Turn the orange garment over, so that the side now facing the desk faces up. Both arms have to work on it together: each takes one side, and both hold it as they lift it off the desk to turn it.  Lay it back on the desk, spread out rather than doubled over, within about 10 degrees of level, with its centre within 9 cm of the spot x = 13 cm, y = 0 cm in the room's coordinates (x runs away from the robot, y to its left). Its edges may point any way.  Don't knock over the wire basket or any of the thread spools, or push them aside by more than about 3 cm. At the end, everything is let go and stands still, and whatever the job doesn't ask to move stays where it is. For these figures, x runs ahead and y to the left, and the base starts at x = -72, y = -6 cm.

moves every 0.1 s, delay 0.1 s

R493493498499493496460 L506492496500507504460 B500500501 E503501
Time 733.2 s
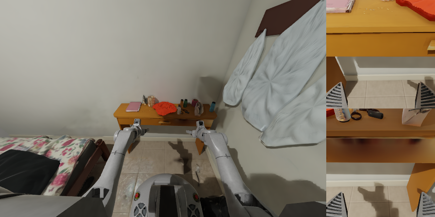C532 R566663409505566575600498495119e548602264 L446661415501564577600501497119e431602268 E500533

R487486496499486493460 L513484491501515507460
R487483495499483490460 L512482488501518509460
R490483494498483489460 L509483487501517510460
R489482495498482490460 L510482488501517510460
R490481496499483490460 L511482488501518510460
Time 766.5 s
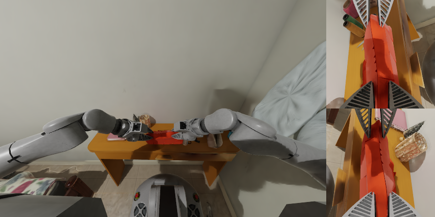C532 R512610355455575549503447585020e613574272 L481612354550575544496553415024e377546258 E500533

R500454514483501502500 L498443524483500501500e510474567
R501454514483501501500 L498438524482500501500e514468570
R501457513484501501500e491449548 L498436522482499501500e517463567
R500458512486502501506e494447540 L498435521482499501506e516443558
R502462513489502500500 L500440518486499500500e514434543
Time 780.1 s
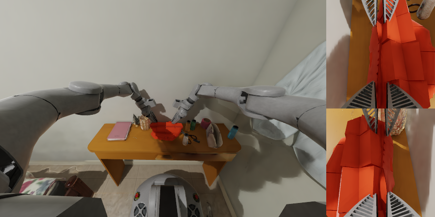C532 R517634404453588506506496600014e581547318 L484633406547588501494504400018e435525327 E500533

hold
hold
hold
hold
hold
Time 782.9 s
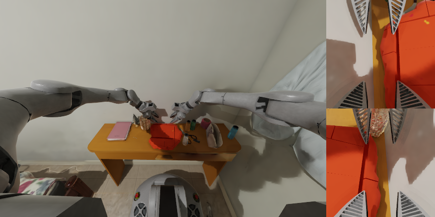C532 R515633415454581536505461592050e596549310 L487634416550581531494539408049e415521320 E500533

R506480498509501499500 L493478499509499500500
R507474493507501498507 L493473493507499501507
R507470489506501499507 L494471487506499501507
R506468480505501499508e523492483 L494470479505499501509
R506468475505501499505e524493481 L493470472504499501506
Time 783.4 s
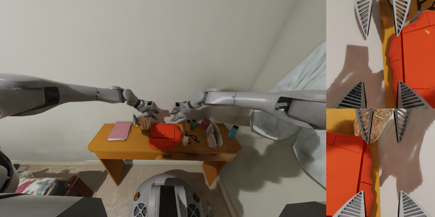C532 R515622410454576547504450586056e606546304 L487621412551575542495551414055e403515312 E500533

R506471468504501499508 L493469468504499501508e468491467
R506470466504501499506 L493468467504499501506e469493464
R505464466503501500508 L492471463502499501509
R504465465502501500506 L492469462502499501507
R505478481 L493480479
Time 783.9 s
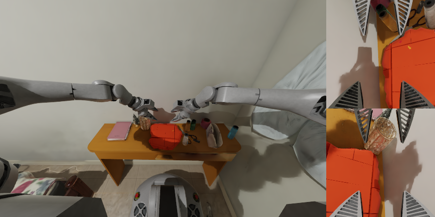C532 R515607392455574550504445584068e616541295 L486606394551573545495555417067e389510298 E500533

R505491496 L494494494
R504498504 L494502501
R502498504 L495503500
R502498503 L496503501
R501499502 L496503500
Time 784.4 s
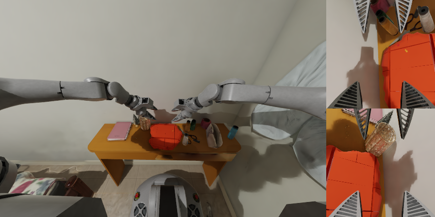C532 R515603389455573551504444583069e618539293 L485602391551572547496556418069e386508293 E500533

L497502500
L498501500
L499501500
hold
hold
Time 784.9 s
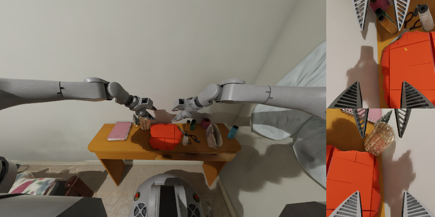C532 R516603389455573552505444583069e618539293 L484602391550573547495556417069e386508293 E500533

hold
hold
hold
hold
hold
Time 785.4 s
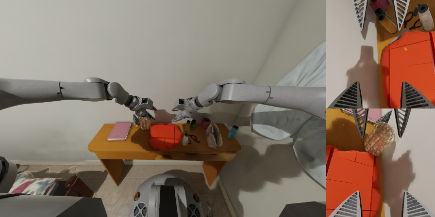C532 R516603389455573552505444583069e618539293 L484602391550573547495556417069e386508293 E500533

hold
hold
hold
hold
hold
